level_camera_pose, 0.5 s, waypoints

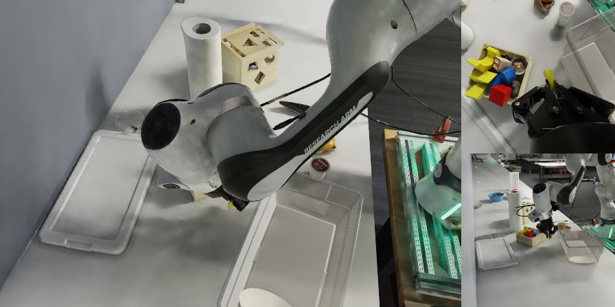R 13 656 403, 32 92 24, 65 -3 -76, 14. Camera 725, 0 78 63, 100 -1 0
R503664351532592524565497424014

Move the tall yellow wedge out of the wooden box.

R500673352532591527564500423000
